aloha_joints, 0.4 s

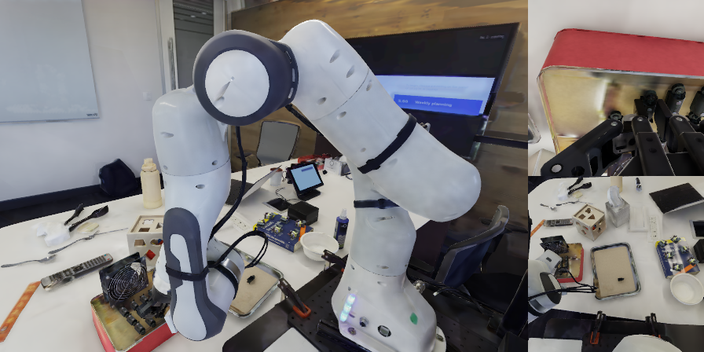R joints 57 50 -10 -138 21 209 23, 407 298 77, 42 7 -91, -15 99 1, 15. Camera -131 487 664, 65 -68 -35, -70 -71 6
[1.000, 0.876, -0.168, -2.415, 0.361, 3.649, 0.401, 0.17]

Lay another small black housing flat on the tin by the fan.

[0.998, 0.875, -0.166, -2.420, 0.361, 3.652, 0.401, 0.34]
